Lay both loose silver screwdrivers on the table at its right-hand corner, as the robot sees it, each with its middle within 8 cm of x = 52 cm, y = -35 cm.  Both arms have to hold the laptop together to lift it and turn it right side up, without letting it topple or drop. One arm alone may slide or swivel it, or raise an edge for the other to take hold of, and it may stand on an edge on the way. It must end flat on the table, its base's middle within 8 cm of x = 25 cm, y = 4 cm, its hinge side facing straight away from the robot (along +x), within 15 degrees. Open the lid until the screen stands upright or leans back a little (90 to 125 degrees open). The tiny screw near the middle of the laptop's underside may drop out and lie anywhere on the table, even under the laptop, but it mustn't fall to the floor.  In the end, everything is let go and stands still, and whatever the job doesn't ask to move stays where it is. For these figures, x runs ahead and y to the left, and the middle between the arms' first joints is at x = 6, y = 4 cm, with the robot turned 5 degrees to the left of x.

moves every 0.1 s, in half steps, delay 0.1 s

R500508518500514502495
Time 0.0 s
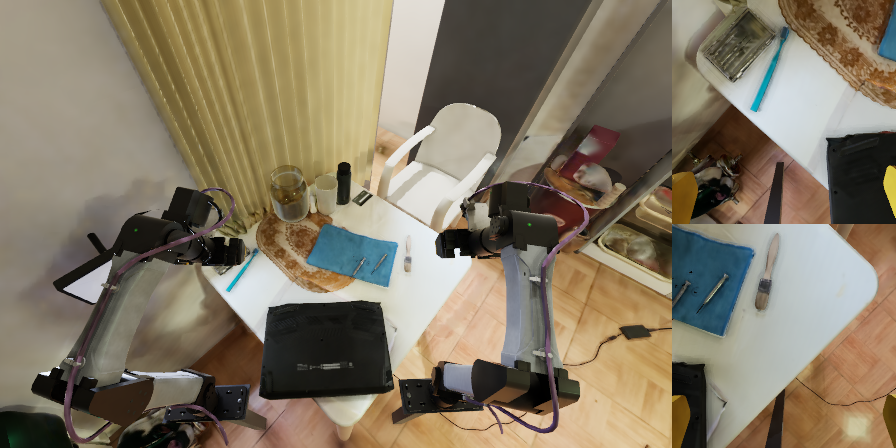C551 R578649350497590544600501505093 L425651344497590543600504499093

R502518538500528504495
R485546573497546508487
R472572598493558509489
R449596610491564507482
R439606613495568506487
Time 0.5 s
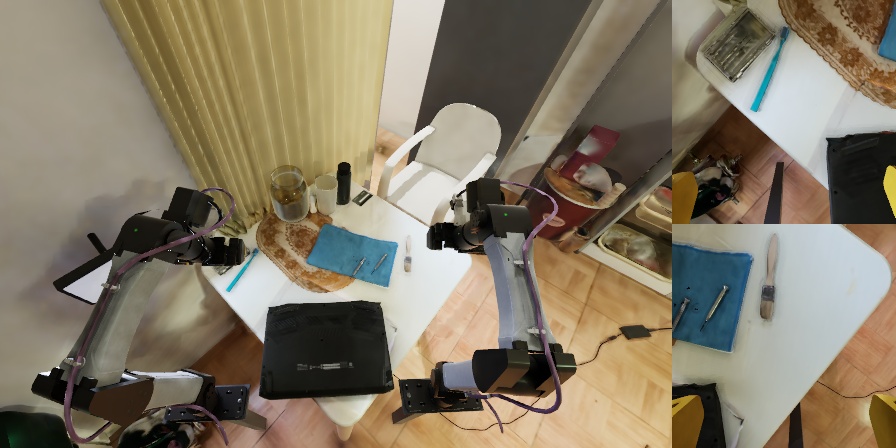C551 R572657359500592539599505490077 L425651344497590543600504499093

R424610601500568502481
R417610590506568499487
R410610574511566495481
R406614561515564493488
R408610541515558491484
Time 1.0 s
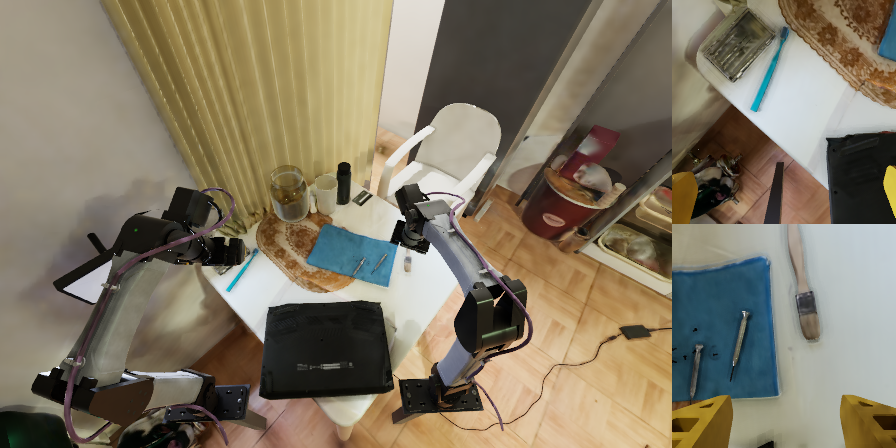C551 R550684375512594531591502459044 L425651344497590543600504499093

R411608525515550489489
R437586510509534489490
R458566500505520488495
R488534501505514490500
R506516503505512490500
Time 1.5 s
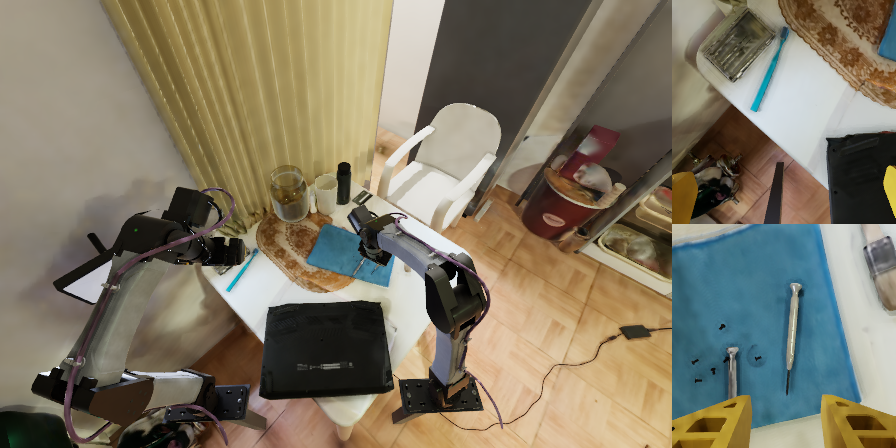C551 R534700375519593531585500447030 L425651344497590543600504499093

R514510503503510490500
R514510501501508490500
R514510499501508490500
R514510499499506490500
R510510497499506492500
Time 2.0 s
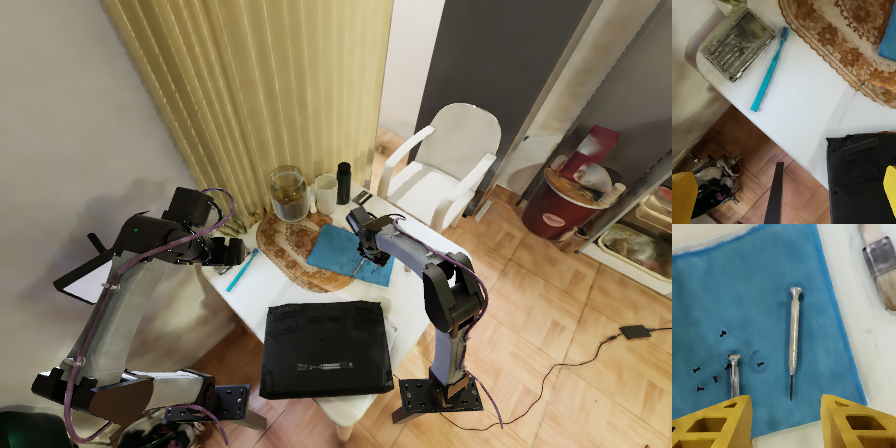C551 R535701376522592532583500444030 L425651344497590543600504499093

R506506497499502494500
R504502496
hold
hold
hold
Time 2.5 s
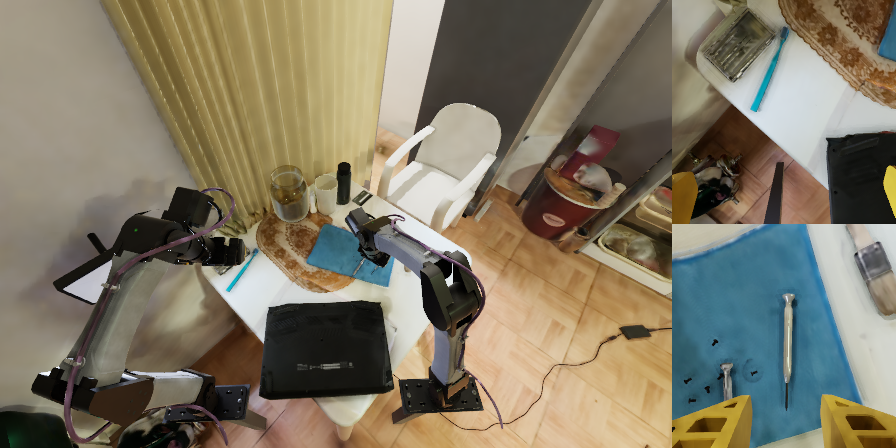C551 R535702376524592532582498443030 L425651344497590543600504499093

hold
R501510512502500502500
R503518526506498505500
R516542542506500505500
R527562553
R532570547502502502500
R525568537
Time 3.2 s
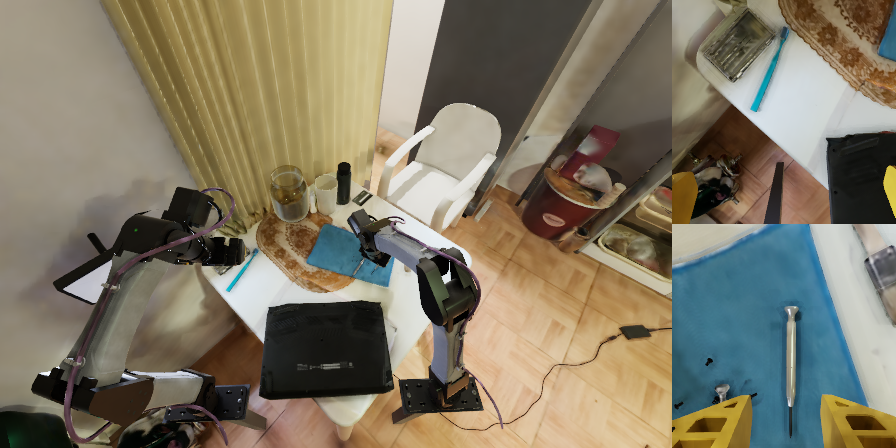C551 R538708380525591532581499441030 L425651344497590543600504499093

R508552521502498504500
R501538514502496504500
R499528514
R499524510
R499522508
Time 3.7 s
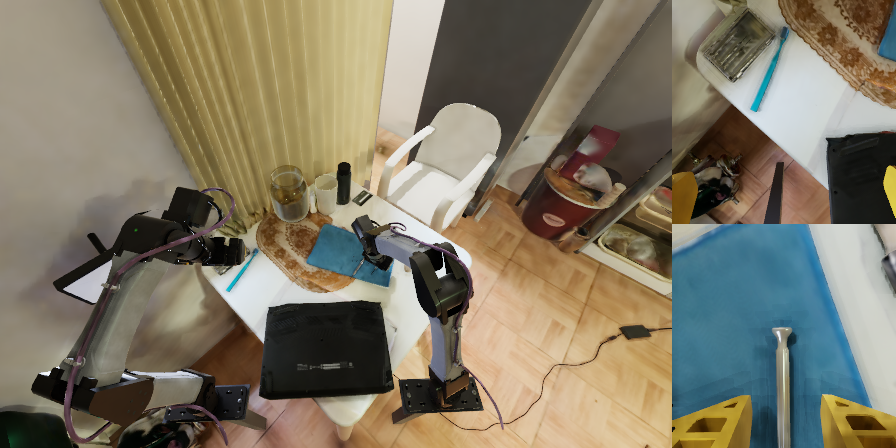C551 R541717382526591531580498440030 L425651344497590543600504499093

R501522508500496502500
R501520508
R502518504498496502500
R502512504
R502510504
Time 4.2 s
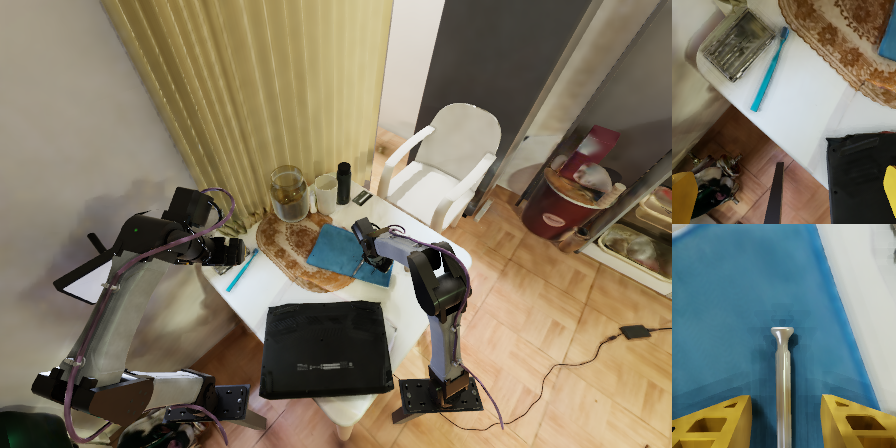C551 R541720382526591531580498440030 L425651344497590543600504499093

R502510504
R502510504
R502510504
R502510504
R502510504
R502510502
R500508500
R500508496
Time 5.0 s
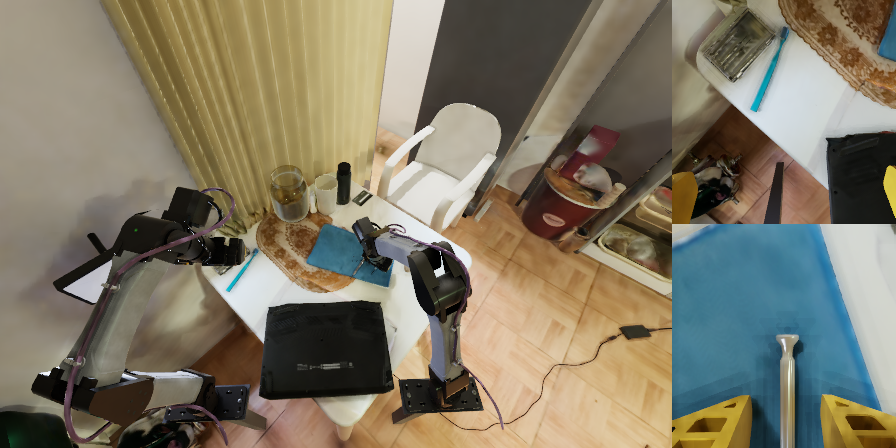C551 R541720383525591532581498441030 L425651344497590543600504499093

R500508496
R500508496
R500508496
R501508494
R501508494
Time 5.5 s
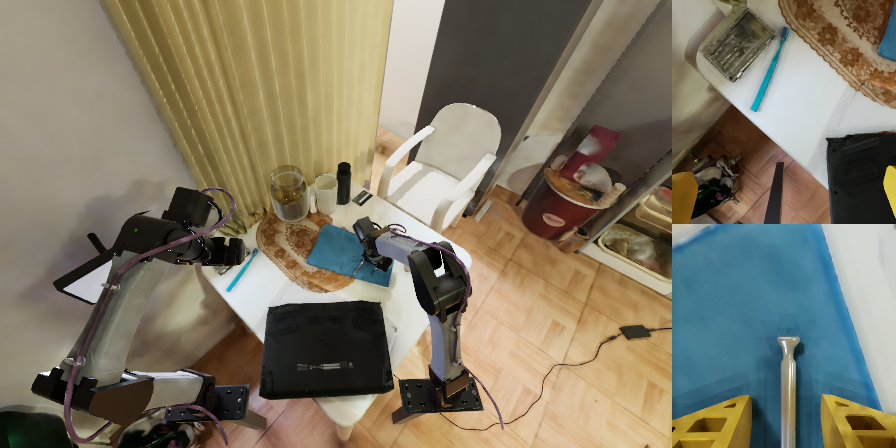C551 R541720383525591532581499441030 L425651344497590543600504499093

R500506496
R500506496
R500506496496500500494
R500506496496500500494
R501506494496500500488
R501506494498500500488
R501506494496500500488
R503506490496500498491
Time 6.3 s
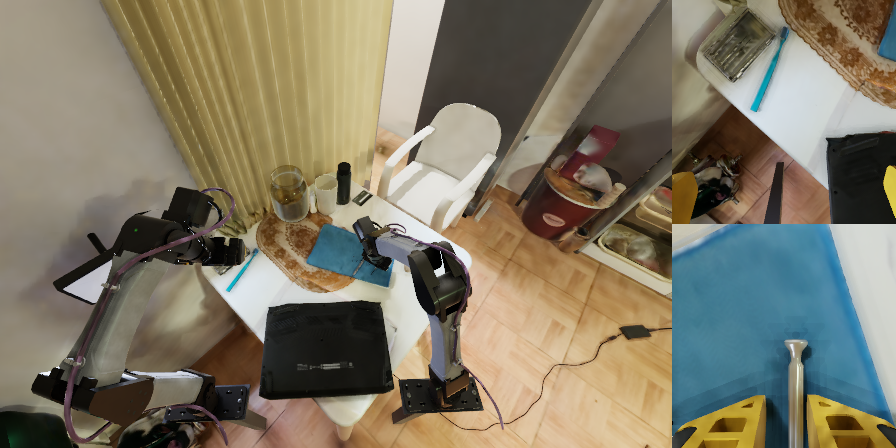C551 R540720384524591533581500441013 L425651344497590543600504499093

R503506490496500498493
R501506490496500498495
R501506490496500498495
R501506490496500498495
R501506490496500500495
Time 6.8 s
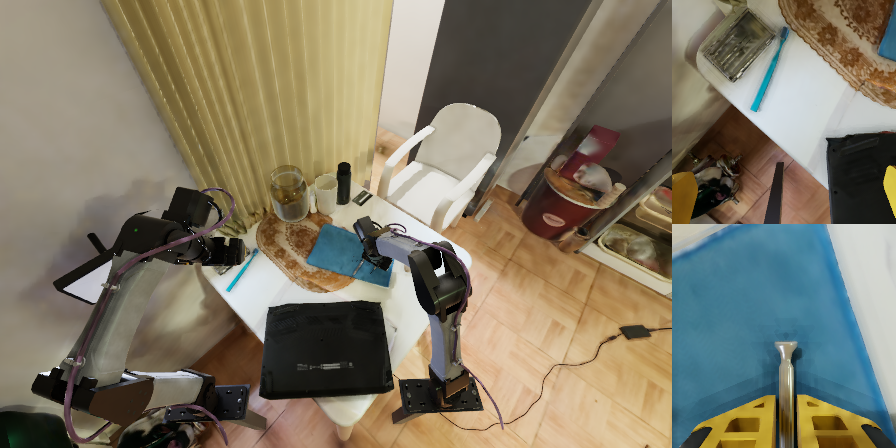C551 R541720384524591533581500441006 L425651344497590543600504499093

R501506490496500498504
R501506490
R501506490
R501506490
R503506490
R503506490
R503506490
R501506490
R503506490
R503506490
R503506490
R501506490
R503506490
R500492496498498500500
R498476500502494502500
R501434512511484507500
R503392526519472510500
R530354547527452511500
R553320574539438510500
R592324587544424500500
R617344598547414491500
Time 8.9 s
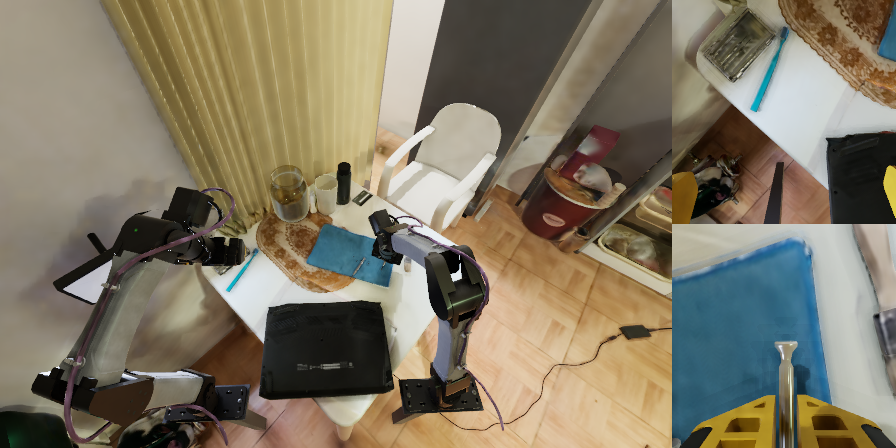C551 R551709387511592538592505461006 L425651344497590543600504499093

R636384586542414480500
R647408575541418474500
R648430553536440477500
R649446541532462479500
R624478524521486488500
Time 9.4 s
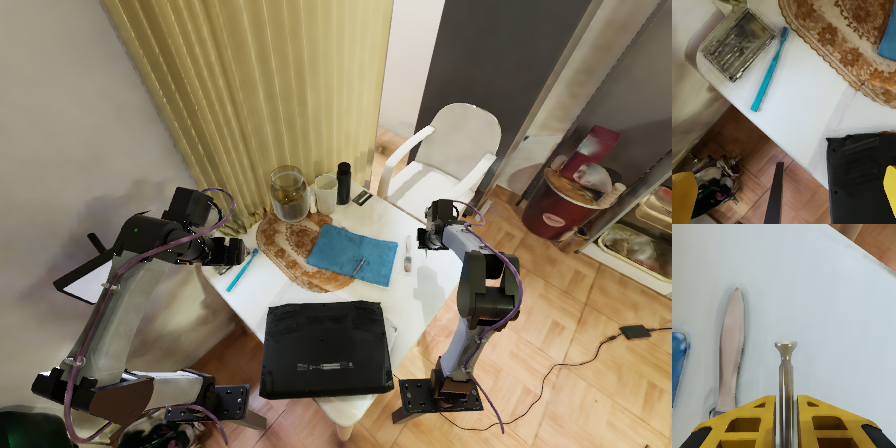C551 R582706393504590544600500492006 L425651344497590543600504499093

R605510516511502493500
R569528515504506498500
R545530516502506498500
R526510525508502499500
R519496530510500497500
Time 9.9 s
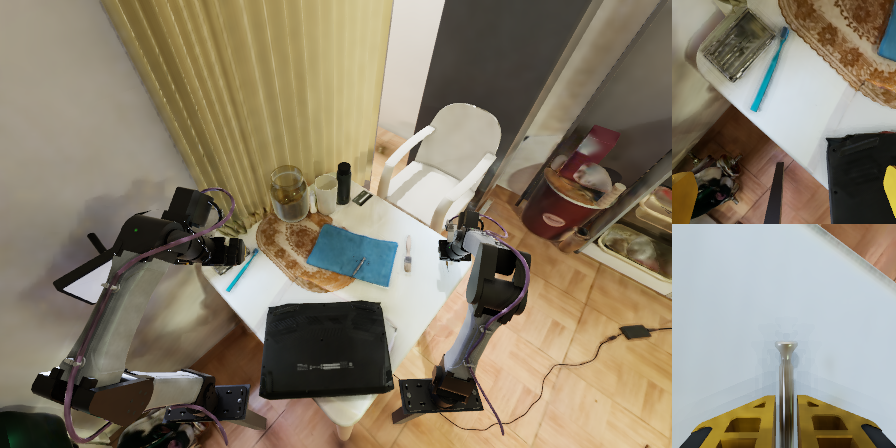C551 R599720388504594535599500489006 L425651344497590543600504499093

R515488532512500497500
R514496525508500497500
R512496523506500497500
R512498521506500497500
R512498519506500497500
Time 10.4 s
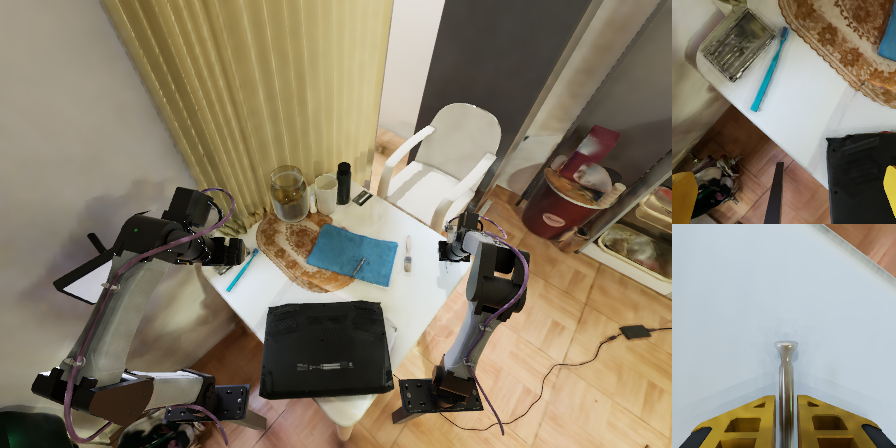C551 R599721389504593536599500489006 L425651344497590543600504499093

R512498519506500497500
R510498519506500497518
R512498519506500497518
R512498519506500497513
R517498516505502494500
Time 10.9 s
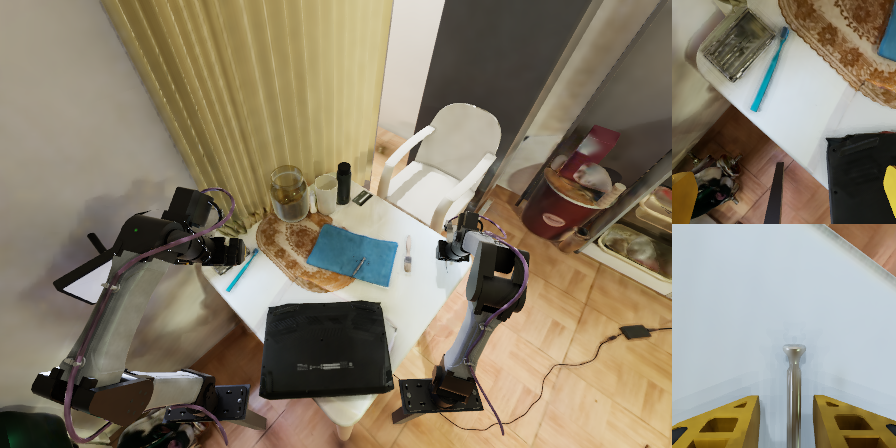C551 R599721390501593537599502490023 L425651344497590543600504499093

R517500516505502494500
R517498516505502494500
R517498516505502494500
R517500516505502494500
R517500516505502494500
R517500516505502494500
R517500516505502494500
R517500516505502494500
R517498516505502494500
R517500516505502494500
R517500516505502494500
R517500516505502494500
R517500516505502494500
R517498516505502494500
R517500516505502494500
R517484516507504493500
R516470518509506493500
R510430521517514494500
R502390522523520492500
R474358520524534496500
R448328519526546499500
R406332517522556502500
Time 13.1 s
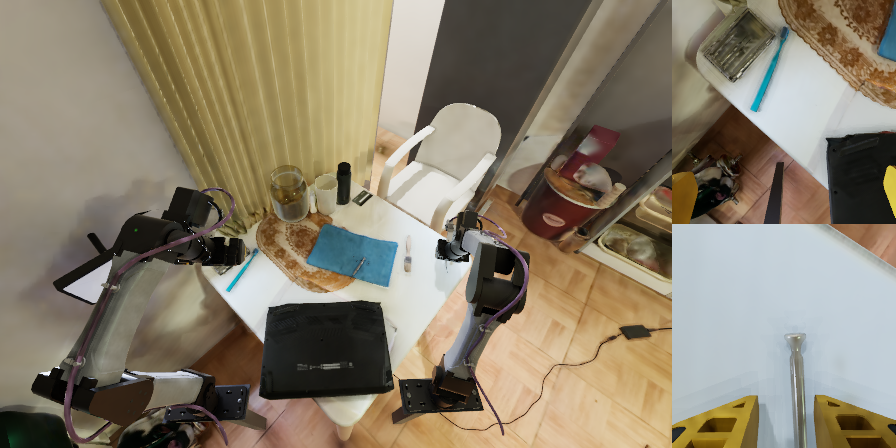C551 R595716388504593536598503480023 L425651344497590543600504499093

R382352511516566506500
R374380498512572505500
R373398484508578503500
R379404468510578497500
R381404464515580491500
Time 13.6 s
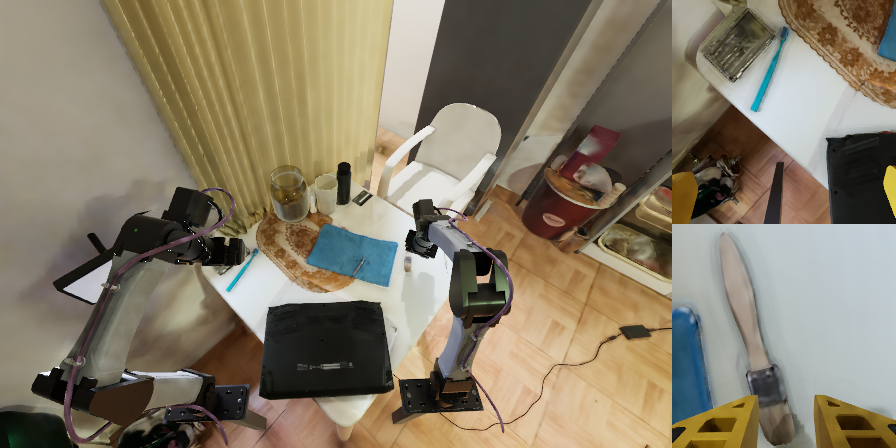C551 R565707384511596526588502452023 L425651344497590543600504499093

R379410460521572488505
R378420454524564484505
R372436457523540486500
R365446465523520490500
R372460475521500492500
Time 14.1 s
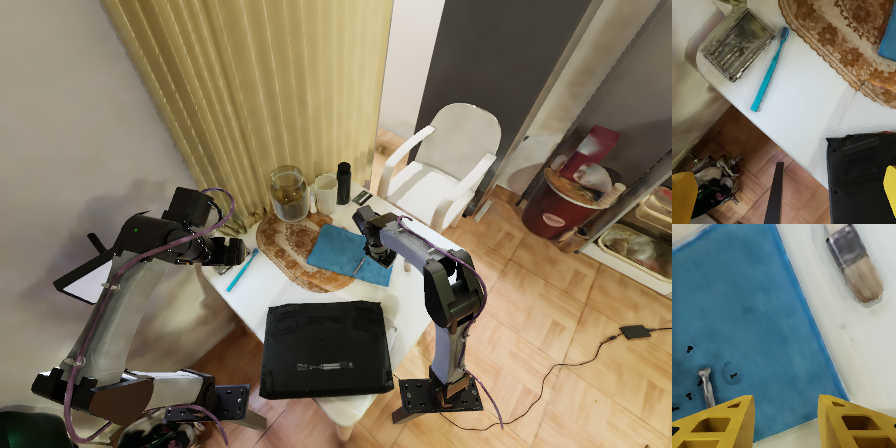C551 R533703372524594523576497435027 L425651344497590543600504499093

R377468488519486496500
R412474499517486496500
R441474506514490497500
R472462515518498500500
R488448525520502502500
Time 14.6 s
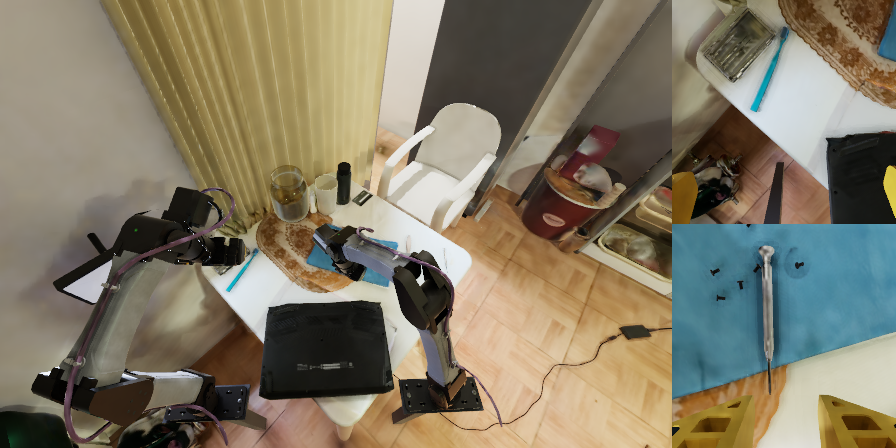C551 R515709366524594524583493445027 L425651344497590543600504499093

R493442527522504502500
R495442530522506502500
R495442530522506502500
R495442530522506502500
R496448524518504502500
R499462512512502501500
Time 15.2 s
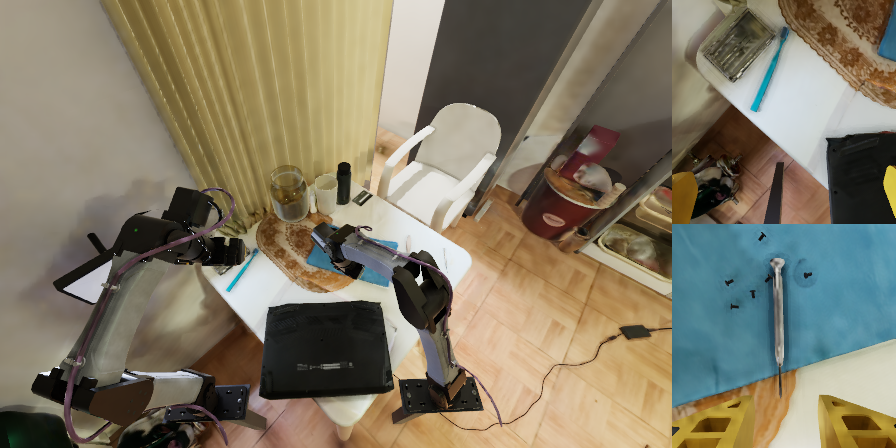C551 R515706368525593528582495443027 L425651344497590543600504499093

R500472504508500503500
R500478500
R498480500
R496484498
R498496498
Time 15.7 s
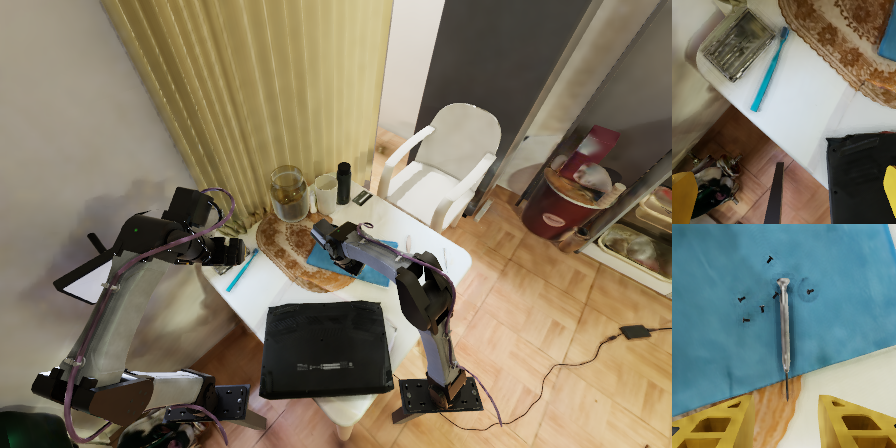C551 R515702370524592532582499442027 L425651344497590543600504499093

R498504498
R498506498
R500508498
R500506498
R500506498
R500506498
R500506498
R500506498
R498506498
R498504500
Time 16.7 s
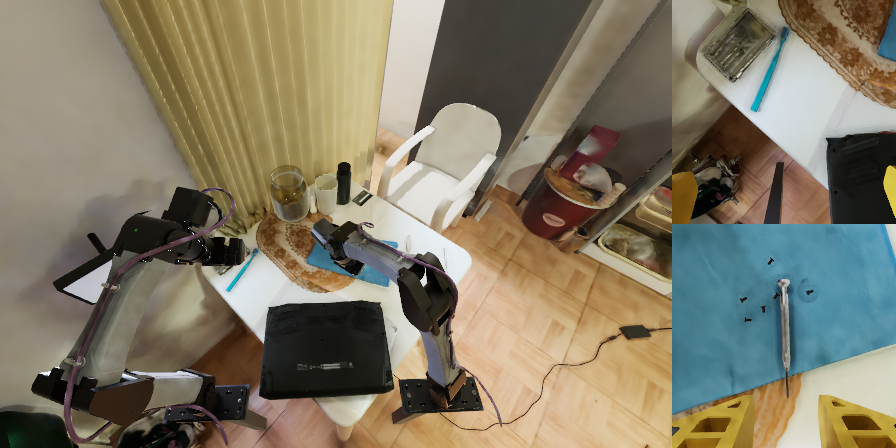C551 R515701369524592532582498443027 L425651344497590543600504499093

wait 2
R496512516502496502500
R495522532506492505500
R507544547506490505500
R518564558506490505500
R525574551502494502500
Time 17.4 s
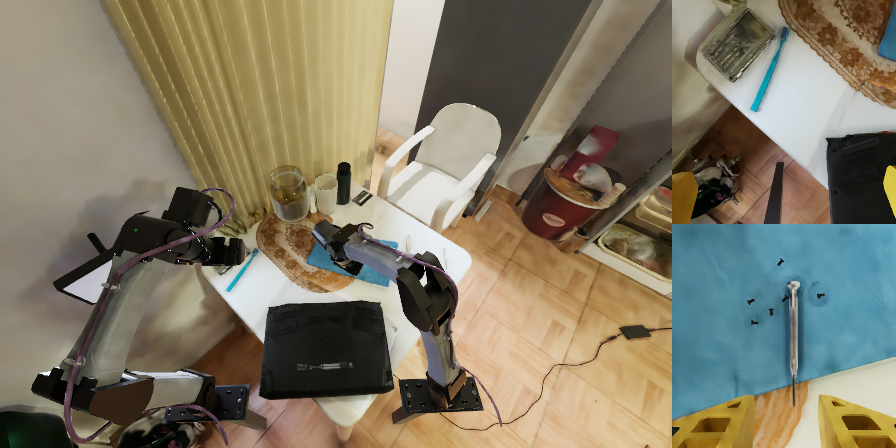C551 R515704371522591534584500445027 L425651344497590543600504499093

R520578540500498502500
R506572523
R501568512496498500500
R499556508
R497548508
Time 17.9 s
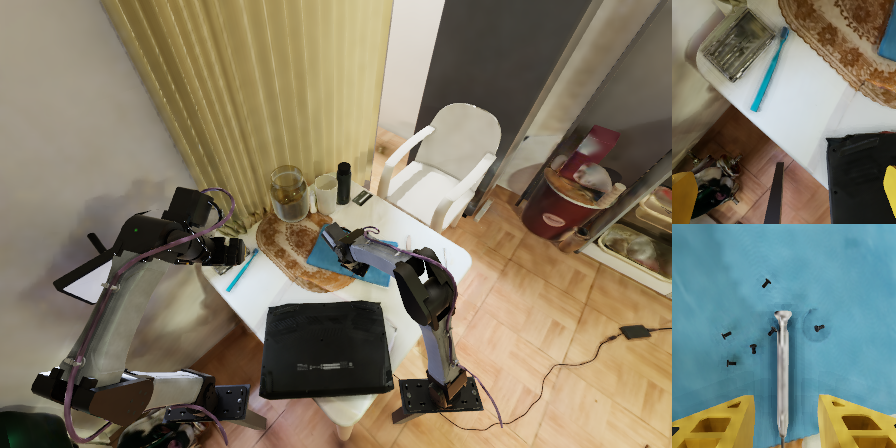C551 R520714375523591535584500446027 L425651344497590543600504499093

R499546506
R499544506494500499500
R500542504494500499500
R502540502492500499500
R502534502494500499500
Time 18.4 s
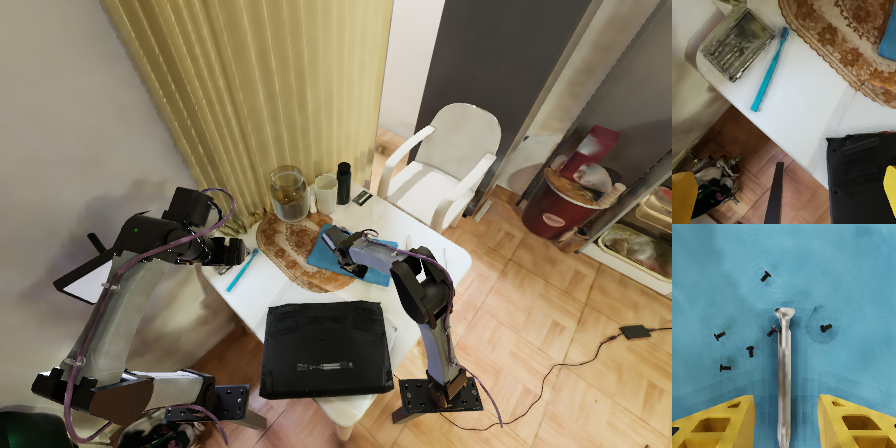C551 R520717375523591534584499446027 L425651344497590543600504499093

R502532502
R502532502
R502532502
R502532502
R502526502
R502514502
